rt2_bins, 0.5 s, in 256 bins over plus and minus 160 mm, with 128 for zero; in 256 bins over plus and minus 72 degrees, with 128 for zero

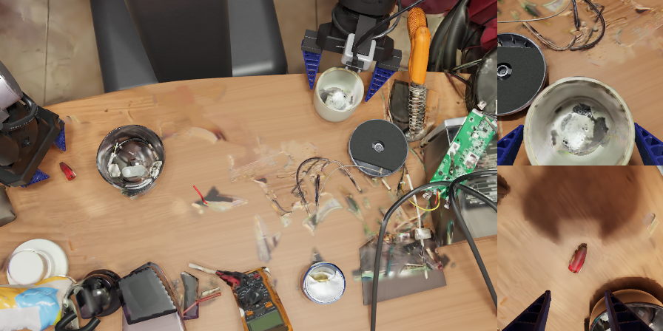R 245 -263 81, 0 0 -100, -78 63 0, 48. L 212 220 61, 61 -28 -74, -42 -91 0, 93. Camera 516 4 1047, -21 4 -98, 20 98 0

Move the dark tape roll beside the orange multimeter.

0 128 128 128 128 128 128 136 129 127 130 128 129 129 79
